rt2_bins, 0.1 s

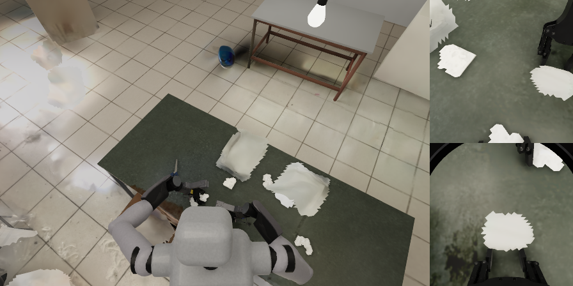R 274 -84 16, 13 40 -91, 95 -30 1, 41. L 389 58 15, -1 -59 -81, -100 1 0, 60. Camera -84 -12 1394, 53 0 -85, -1 -100 0

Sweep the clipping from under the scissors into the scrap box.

0 129 133 128 128 128 128 109 128 133 128 128 128 128 34
